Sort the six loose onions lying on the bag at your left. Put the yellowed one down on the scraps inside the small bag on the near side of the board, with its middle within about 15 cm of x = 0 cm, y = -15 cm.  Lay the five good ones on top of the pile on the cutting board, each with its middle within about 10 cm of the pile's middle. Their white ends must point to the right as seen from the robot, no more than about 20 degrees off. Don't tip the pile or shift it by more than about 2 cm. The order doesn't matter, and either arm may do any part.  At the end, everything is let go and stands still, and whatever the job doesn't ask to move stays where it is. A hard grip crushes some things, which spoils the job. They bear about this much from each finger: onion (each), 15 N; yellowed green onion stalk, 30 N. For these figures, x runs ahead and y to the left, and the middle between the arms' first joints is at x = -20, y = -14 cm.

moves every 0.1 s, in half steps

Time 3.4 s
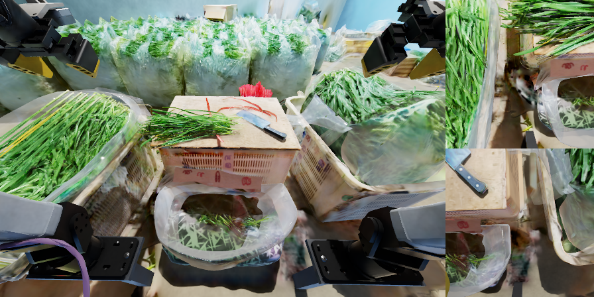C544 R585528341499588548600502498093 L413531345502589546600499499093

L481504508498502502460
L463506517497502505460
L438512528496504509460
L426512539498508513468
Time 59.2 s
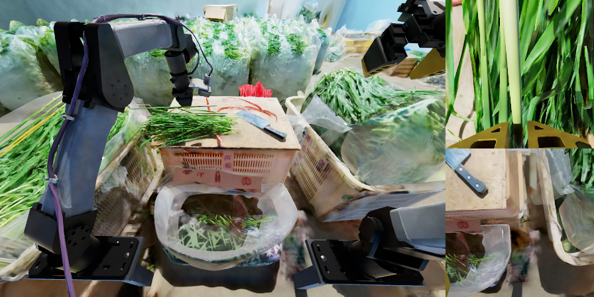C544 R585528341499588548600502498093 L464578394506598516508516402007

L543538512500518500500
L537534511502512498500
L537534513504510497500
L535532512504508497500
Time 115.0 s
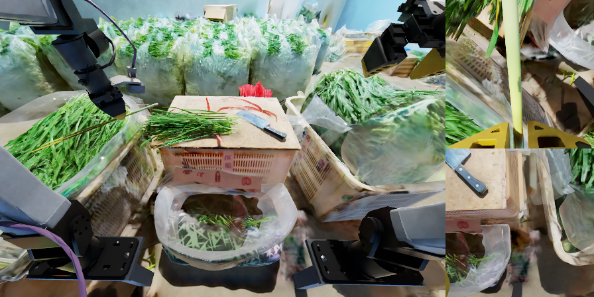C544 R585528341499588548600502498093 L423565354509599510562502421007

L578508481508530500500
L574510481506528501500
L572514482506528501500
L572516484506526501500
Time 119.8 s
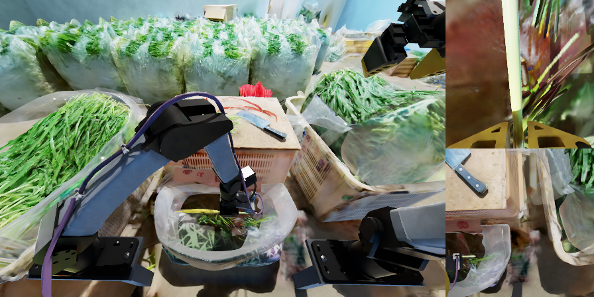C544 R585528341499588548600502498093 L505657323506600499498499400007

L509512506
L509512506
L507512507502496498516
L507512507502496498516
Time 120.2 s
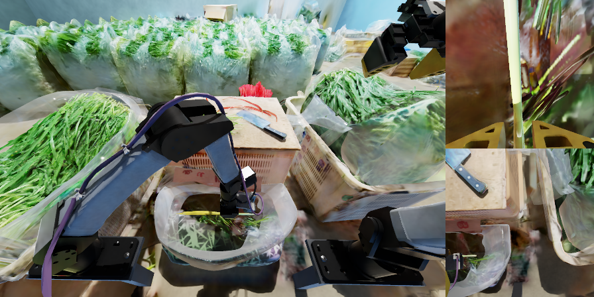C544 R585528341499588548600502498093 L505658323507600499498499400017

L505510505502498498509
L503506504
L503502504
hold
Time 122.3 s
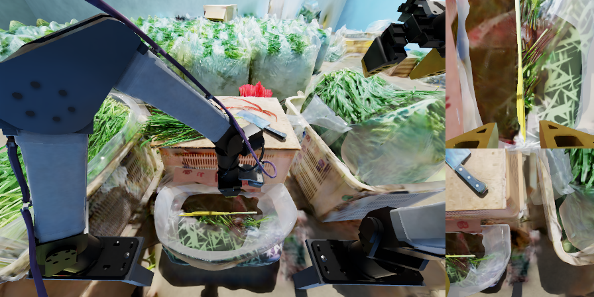C544 R585528341499588548600502498093 L504613323511599502499502400022

L456464484494500509500
L463476489495500507500
L467478490497500505500
L470478494
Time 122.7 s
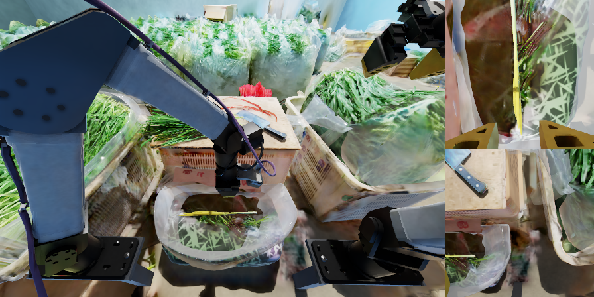C544 R585528341499588548600502498093 L502611321509600501499501400022

L472478493
L479478496
L489484498
L493494497
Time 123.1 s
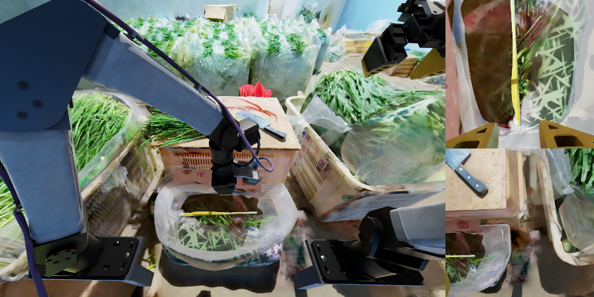C544 R585528341499588548600502498093 L500608321509600500500500400022

L495502497
L496504499
hold
hold
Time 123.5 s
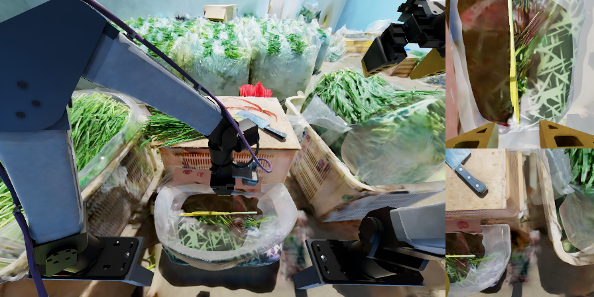C544 R585528341499588548600502498093 L499609321508600500499500400022

hold
hold
hold
hold
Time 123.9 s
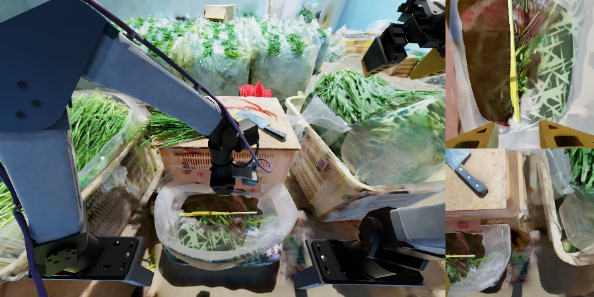C544 R585528341499588548600502498093 L499609321508600500499500400022

hold
hold
hold
hold
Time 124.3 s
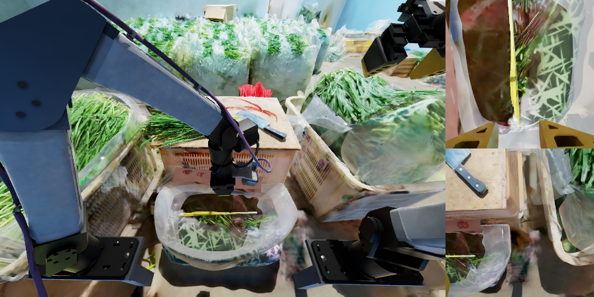C544 R585528341499588548600502498093 L499609321508600500499500400022

hold
hold
hold
hold
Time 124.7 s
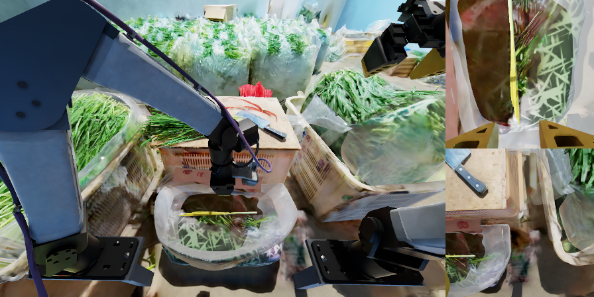C544 R585528341499588548600502498093 L499609321508600500499500400022

done
